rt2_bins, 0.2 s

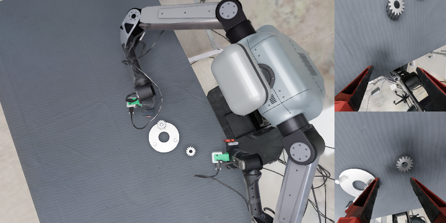R 360 -166 68, 0 0 -100, -44 -90 0, 62. L 146 148 75, 7 -35 -93, -34 -89 31, 90. Camera 449 189 1406, -11 -22 -97, -91 42 1

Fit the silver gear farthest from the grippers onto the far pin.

0 130 123 128 128 129 124 80 128 128 128 128 128 128 2
